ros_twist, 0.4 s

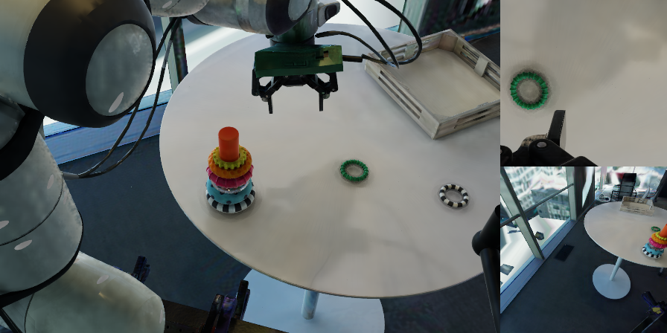R 504 -179 233, -3 -12 -99, -22 97 -12, 88. Camera -210 -283 881, 64 17 -75, 27 -96 0

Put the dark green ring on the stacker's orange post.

twist: {linear: {x: 0.048, y: -0.083, z: -0.075}, angular: {x: 0.07, y: -0.01, z: 0.00}}
gripper: {position: 0.088}
